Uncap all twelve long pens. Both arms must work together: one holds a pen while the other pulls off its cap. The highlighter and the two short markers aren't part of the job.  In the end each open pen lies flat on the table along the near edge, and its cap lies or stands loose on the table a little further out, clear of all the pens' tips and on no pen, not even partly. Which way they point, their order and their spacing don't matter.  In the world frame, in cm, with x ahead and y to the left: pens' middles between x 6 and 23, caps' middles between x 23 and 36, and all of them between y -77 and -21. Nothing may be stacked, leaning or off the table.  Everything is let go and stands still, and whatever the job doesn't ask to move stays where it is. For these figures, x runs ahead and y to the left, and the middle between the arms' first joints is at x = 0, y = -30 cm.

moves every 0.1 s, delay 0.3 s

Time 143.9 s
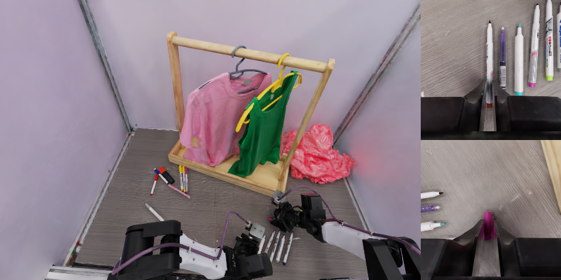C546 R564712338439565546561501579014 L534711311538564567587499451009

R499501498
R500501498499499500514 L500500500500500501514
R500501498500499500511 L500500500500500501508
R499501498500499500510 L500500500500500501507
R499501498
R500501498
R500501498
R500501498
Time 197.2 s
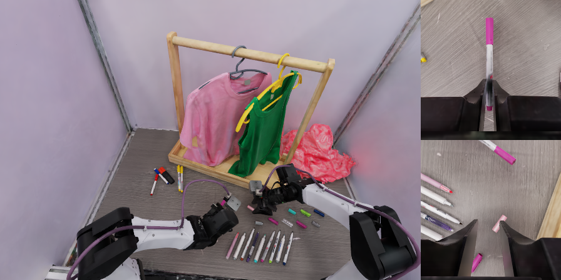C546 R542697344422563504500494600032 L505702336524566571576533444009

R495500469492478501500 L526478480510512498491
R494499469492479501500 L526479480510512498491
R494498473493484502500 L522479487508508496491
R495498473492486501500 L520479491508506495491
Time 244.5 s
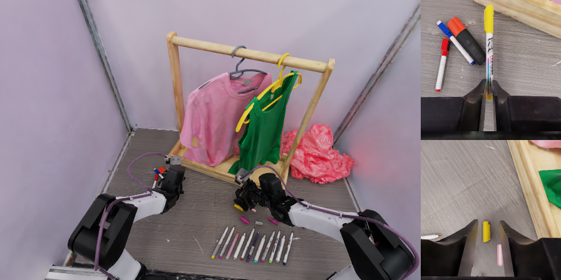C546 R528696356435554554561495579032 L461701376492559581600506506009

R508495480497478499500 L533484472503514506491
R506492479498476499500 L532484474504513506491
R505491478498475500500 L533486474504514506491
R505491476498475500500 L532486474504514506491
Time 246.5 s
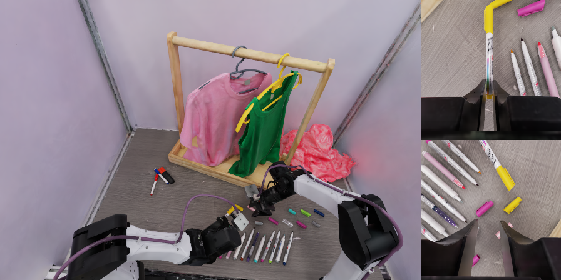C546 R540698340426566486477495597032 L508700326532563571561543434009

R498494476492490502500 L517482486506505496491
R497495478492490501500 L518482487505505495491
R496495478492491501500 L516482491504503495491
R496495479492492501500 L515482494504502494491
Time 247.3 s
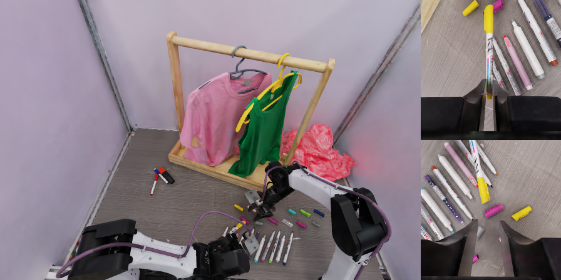C546 R540698336431566472459495591032 L513700316539562568547550428009

R500496482492496500500 L513482497503500493491
R500496483492497499500 L512482500503499493491
R500496483492498499500 L511482502502498492491
R500496484492498499500 L511482502502498492491
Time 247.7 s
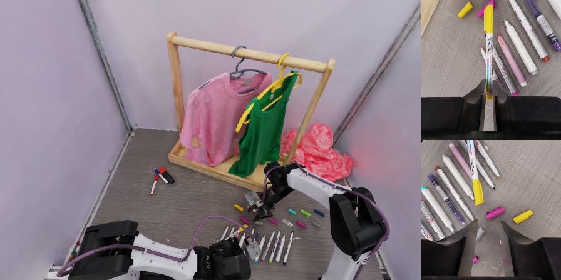C546 R540698335431566470456495589032 L514701313540562568544552427009

R500496485493499500500 L511482501502499492491
R501497488494499500500 L510484501502499493491
R500497491496500500500 L507487501501499494491
R500498494497500501500 L506490500501499494491
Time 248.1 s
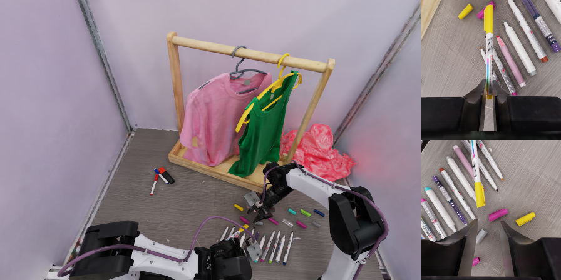C546 R540697334433566467454497589032 L515700313540561568544553427009

R499498497 L505491500500500495491
R498498499 L504494500500500496491
R498499500 L502498500
hold
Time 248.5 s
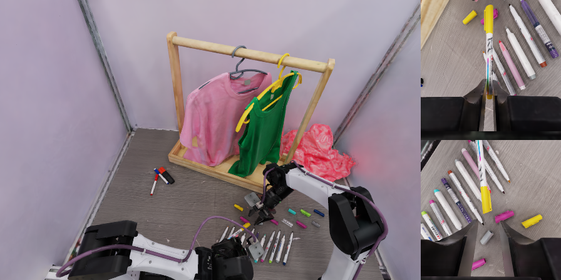C546 R540697331434565464453501588032 L516697313542558570546552428009

L500502500
L499503500
L499503500
L499503500
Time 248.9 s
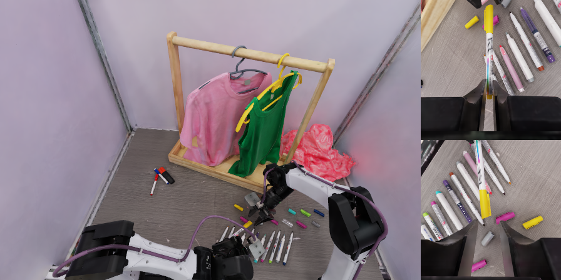C546 R540697331433564463453502588032 L517695313544557570548551428009

L498503500
L498503500
L499503500
L499503500
L498503500
L499503499
L499503499
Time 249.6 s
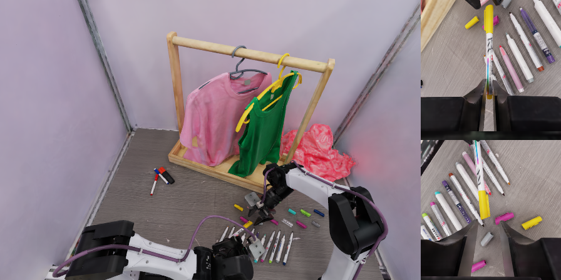C546 R540697331432564464453501588032 L517695313544557570548551428009

L499502499
R496499493500498499500 L499502500
R490498487500495500500 L499502500
R485498483500492500500 L499502500
R483497481501491500500 L499502499
R487497485501493500500 L499502499
R492497489501495500500 L499502499
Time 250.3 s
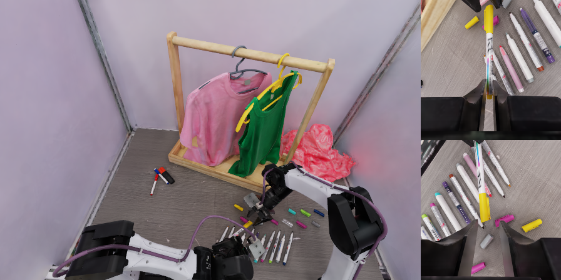C546 R538697330433564462451501587032 L517695313544557570548551428009

R496497494501498500468 L499502500
R499496497501499500468 L499502500
R500496498501500500479 L499502500
R500496498501500500487
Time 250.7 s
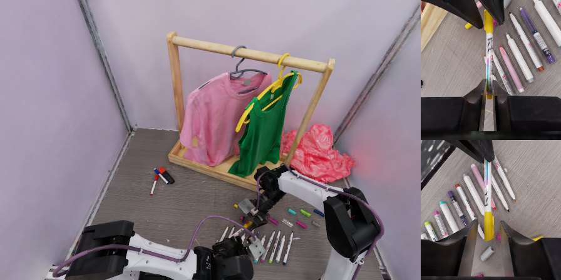C546 R534697326436564457445501583026 L517695313544557570548551428009

R500496498501500500487
R500496498501500500487
R505498502502500498490 L494504499500500503491
R511500506504500495490 L490507498499500505491
R518503511505500493490 L484511496499500507491
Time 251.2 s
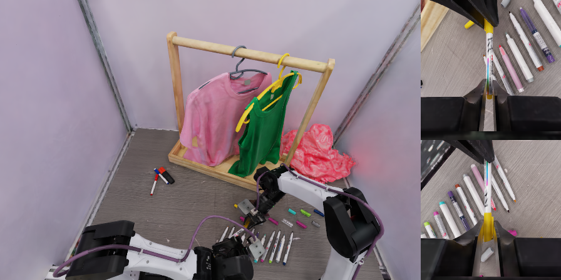C546 R534697325436564457445501583013 L517696313544557570548551428009

R524505516507501490490 L478515495499501510491
R529505519509500488490 L472516494499501512491
R536505524510501485490 L466517494499501515491
R539501527507501490490 L468512491499500511491
R538496527503500496490 L472505489500500505491
R524495519499506501490 L480498492497496497491
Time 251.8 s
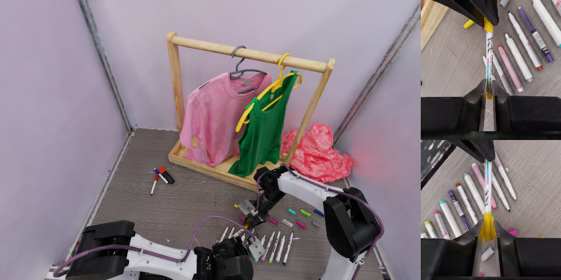C546 R535698326438566457444501583013 L517696313544558569547551428009

R514503510495512501490 L486494496494493491491
R500508505494519500490 L485498501492489489491
R489508506494524501490 L483505501490488490491
R481504512498528502490 L483509501489488490491
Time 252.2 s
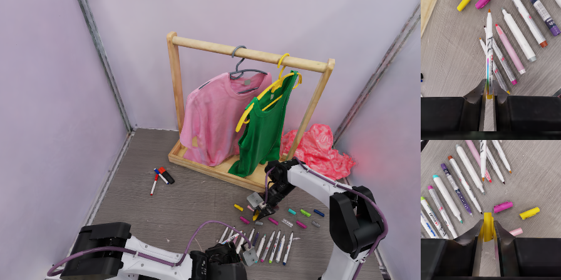C546 R545696334438570465449498586013 L510699310540562568542553426009

R476498518502529504490 L486508501489488489491
R473497519503530505490 L489506500489488487491
R472498521503531505490 L491505500489488486491
R472499522503532505490 L493505500490488485491
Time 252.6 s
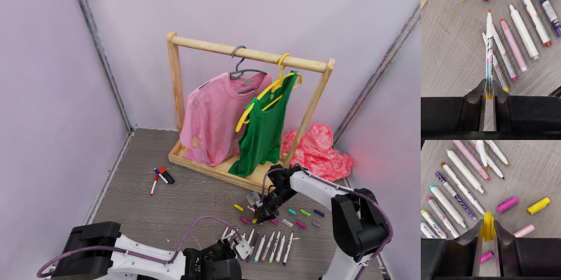C546 R544701333433569473468506594013 L507700310539563566554543427009

R472499525504532505490 L494505500490487484491
R474499528505533503490 L497504500491487483491
R475499530506533503490 L498503500491487482491
R476499531507534503490 L499503500492487482491
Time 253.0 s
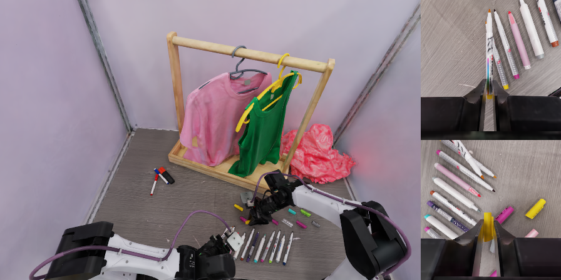C546 R537702332427567490492507599013 L504702311538566565565531430009

R477498532508535503490 L499503500492487482491
R478498533509536503490 L500502500493487481491
R478496534510536504490 L501502501494487481491
R481497534511537504490 L501502501494487481491
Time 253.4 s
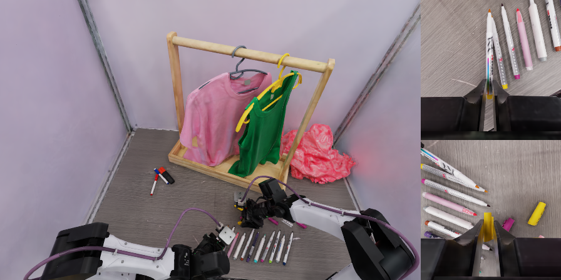C546 R530706332427568507517508598013 L502705311539566564575518436009

R484499533511537504490 L502502502495487481491
R490497532510530504490 L503499502496490484491
R496500529508522503490 L502501502498493490491
R501503526506515501490 L501502503499495495491
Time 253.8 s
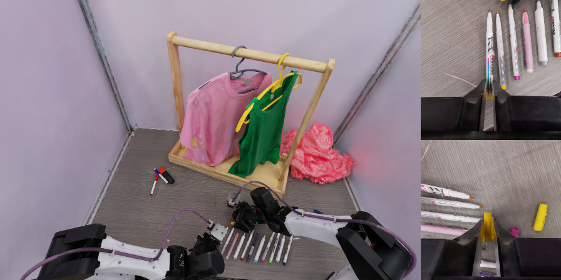C546 R524709334432568527542506590013 L500707310540565565583504444009

R503506521505511500490 L499505503499496498491
R503508516504508499490 L496508502499497501491
R502507515504507499490 L495509502500497502491
R499504517504506500490 L498507502
